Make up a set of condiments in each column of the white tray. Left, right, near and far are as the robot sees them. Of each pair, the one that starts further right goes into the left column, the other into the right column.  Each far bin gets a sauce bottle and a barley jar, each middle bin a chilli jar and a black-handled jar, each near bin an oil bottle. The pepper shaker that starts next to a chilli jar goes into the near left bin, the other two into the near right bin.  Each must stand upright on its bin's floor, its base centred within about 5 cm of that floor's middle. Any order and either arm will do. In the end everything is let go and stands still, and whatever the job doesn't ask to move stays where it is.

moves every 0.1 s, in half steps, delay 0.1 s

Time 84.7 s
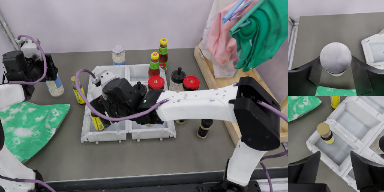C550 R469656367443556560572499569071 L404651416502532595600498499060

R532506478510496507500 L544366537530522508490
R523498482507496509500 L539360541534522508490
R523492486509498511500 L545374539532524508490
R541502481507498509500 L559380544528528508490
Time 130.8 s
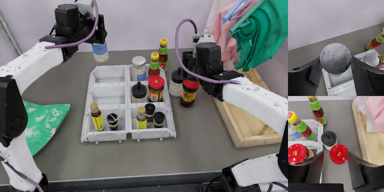C550 R546642406498542591600500503055 L456620436525523594597500474059

R513554509496506498500 L488558493496496502490
R514550507496506498500 L490562493494496502490
R514552505494506498500 L490562493494496502490
R514556503492506497500 L490560493494496502490
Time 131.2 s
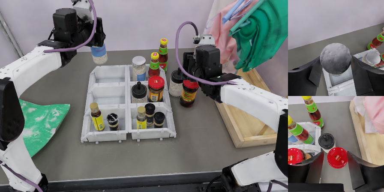C550 R548644408500540592600500499055 L455622434525522594597500475059

R512556501492504497500 L488558493494496502490
R510554497492504497500 L490552495494496502490
R508550495490502497500 L492548497494496502490
R506544494490502497500 L496546500494496502490
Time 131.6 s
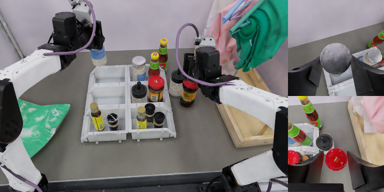C550 R549645409502539592600501497055 L454624433524522594597500475059

R505544492490500497500 L496546500494496502490
R505544492490500497500 L496548500492496501490
R505544492490500497500 L496550500492496501490
R505540492490500497500 L498546500492498501490
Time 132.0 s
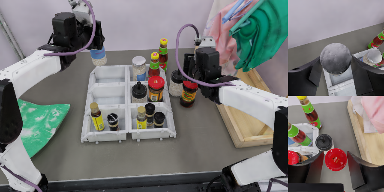C550 R549646409503539592600500497055 L454624433524522595597501475059

R502528494492500497500 L498534502494498502490
R498512496 L500520504
L502512506
L502512504
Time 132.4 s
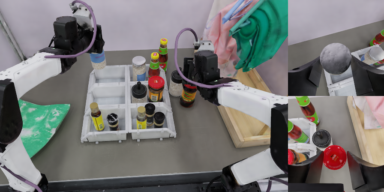C550 R550651409504542591600499496055 L454628432523524594597501476059

L502514504
L502516502
L502516502
L504514502
